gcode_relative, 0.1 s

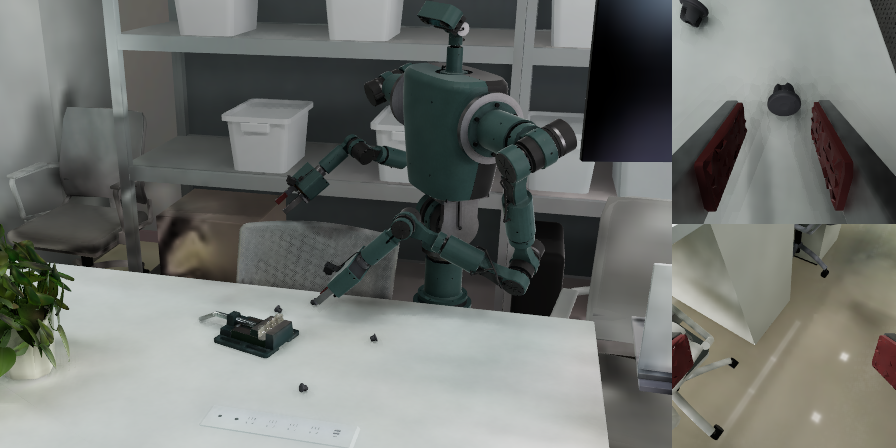R 322 -429 111, 78 -3 -63, -4 -100 -1, 86. L 365 57 30, 55 -42 -72, -61 -79 0, 30. Camera 947 1738 870, -32 -88 -34, -94 34 0

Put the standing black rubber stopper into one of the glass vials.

T2 G91 G1 X0.6 Y0.0 Z-1.0 A0.0 B0.0 C0.0 S29.1
